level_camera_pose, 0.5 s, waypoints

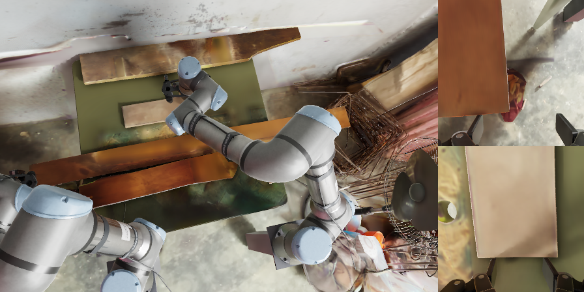R -6 1223 528, 0 100 0, -17 0 99, 60. L -594 1229 144, -1 100 0, 18 0 -98, 88. Camera 1239, 10 96 27, 99 -10 0
R498806382500600500483500599060 L351807286499600500518500402088

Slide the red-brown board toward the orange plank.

R499806382500600500483500599060 L350807285500600500518500402087
